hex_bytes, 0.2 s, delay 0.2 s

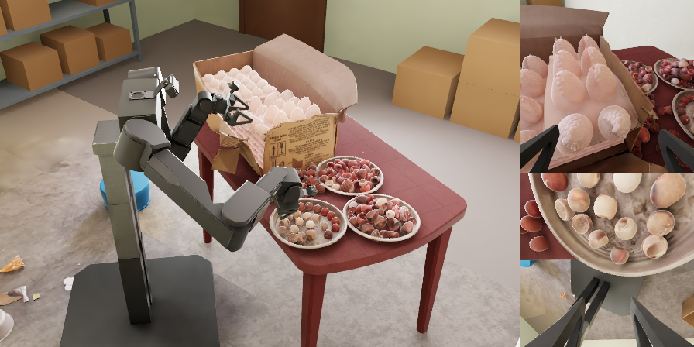R 68 1103 1391, -14 94 30, 29 33 -90, 45. L -48 953 1791, 92 37 13, 14 1 -99, 99. Camera 1217, 0 56 83, 100 0 0

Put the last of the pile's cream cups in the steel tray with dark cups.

8178068117FD7F980865180080080080080080001C
